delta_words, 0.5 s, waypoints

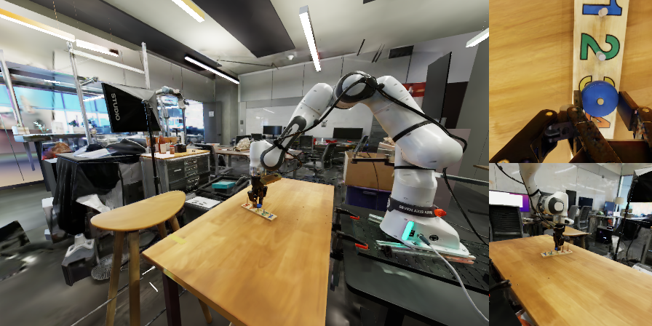R 77 397 801, 2 100 -2, -71 0 -70, 38. Camera 442, 0 20 98, 100 -1 0

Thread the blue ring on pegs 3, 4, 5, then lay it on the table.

R left 29 up 25 away 29 tipleft 1 close 38
